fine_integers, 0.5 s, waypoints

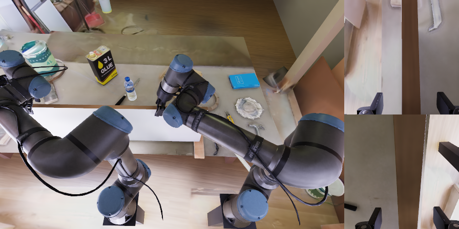R 397 123 345, 0 33 -94, -100 0 0, 69. L 398 733 337, 0 33 -95, 100 1 0, 72. Camera -119 47 1057, 56 0 -83, 2 -100 1
39738,12262,34511,-20355,20419,3490,6910,39840,73256,33725,-20331,-20503,-3418,7155

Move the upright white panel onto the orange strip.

40158,8358,41416,-20315,20380,3595,8760,38240,73180,41548,-20382,-20521,-3397,8760
